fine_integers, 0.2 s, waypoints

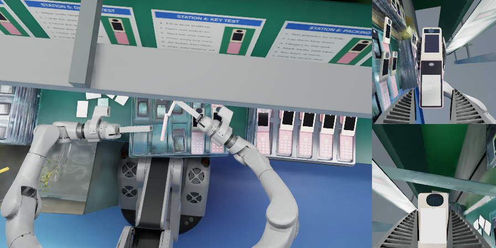R 602 -79 207, 51 85 12, 19 2 -98, 51. L 489 29 191, 12 -99 4, -18 2 98, 62. Camera 346 -137 1328, 15 2 -99, 9 -100 0
60204,-7924,20726,-14496,2822,-5628,5063,48894,2905,19115,15350,-408,2392,6157

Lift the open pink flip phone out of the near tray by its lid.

60377,-7882,21045,-14535,2823,-5730,4267,48825,3086,18843,15368,-269,2484,6155
